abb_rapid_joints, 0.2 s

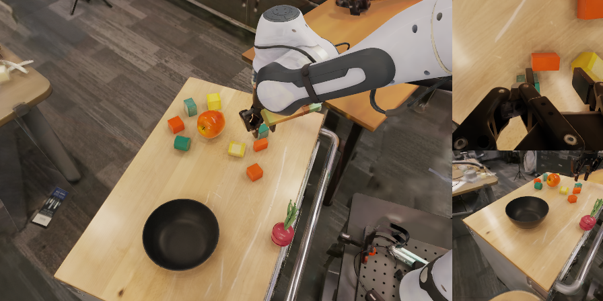R joints -21 6 -2 -126 1 132 20, 501 -211 83, 0 0 -100, 69 72 0, 47. Camera 371 396 817, 22 -56 -80, -93 -36 0
MoveAbsJ [-20.9,5.6,-2.1,-126.1,0.5,132.3,20.4], vmax, fine, tool0;
g_MoveTo 47.4;

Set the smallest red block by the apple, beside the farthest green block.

MoveAbsJ [-20.9,6.9,-2.1,-126.3,0.6,133.6,20.3], vmax, fine, tool0;
g_MoveTo 46.7;
